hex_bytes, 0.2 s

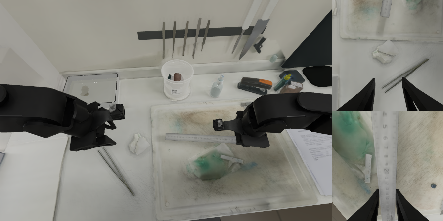R 238 451 161, 3 100 0, 9 0 100, 25. L -144 379 144, 39 92 8, 16 2 -99, 43. Base. Camera 543, 1 86 51, 100 -1 0

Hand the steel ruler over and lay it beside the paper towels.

A9A7C17AC7F98416A7DDF9718B693A7B098F8568E6800800800
